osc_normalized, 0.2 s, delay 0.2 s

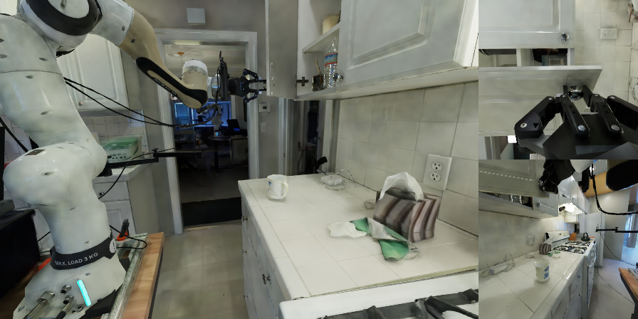R 599 275 500, 95 -32 0, 0 1 -100, 31. Camera 286 -521 382, 23 95 -22, 97 -24 -4

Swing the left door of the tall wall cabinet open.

[-0.084, 0.166, 0.001, -0.002, 0.003, -0.044, 0.56]
